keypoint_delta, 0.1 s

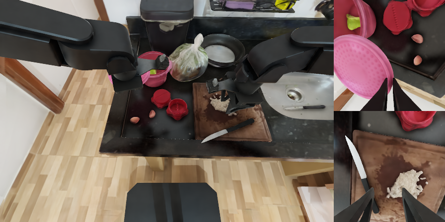R 182 388 246, -17 99 -3, -14 0 99, 43. L -108 337 286, -8 95 29, 24 30 -92, 8. Base. Camera 479, -1 86 50, 100 1 0

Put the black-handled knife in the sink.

R529502480516501491494502495 L523500534498497510501501496 B500500500
